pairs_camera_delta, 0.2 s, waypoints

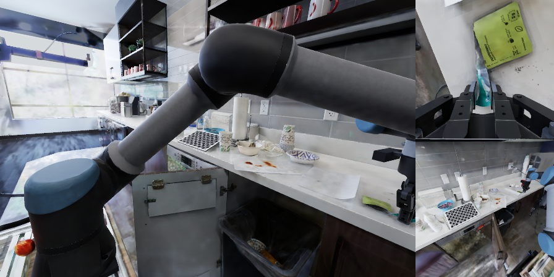R 516 197 436, -2 98 21, 91 -6 40, 17. Camera 294, 3 -98 -22

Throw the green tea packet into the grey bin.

position x=+2 y=-27 z=-6 rotation rx=+0.0 ry=+0.1 rz=-0.4 grip=-17
